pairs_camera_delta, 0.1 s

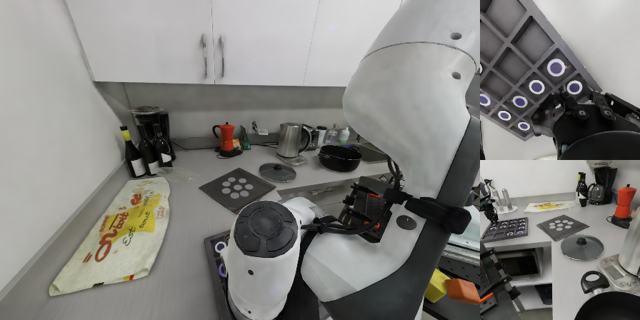R 19 371 323, -2 89 46, -33 43 -84, 47. Camera 498, 2 -89 -46

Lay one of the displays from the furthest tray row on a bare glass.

position x=-3 y=+2 z=+0 rotation rx=-0.3 ry=-0.2 rz=+0.4 grip=-1
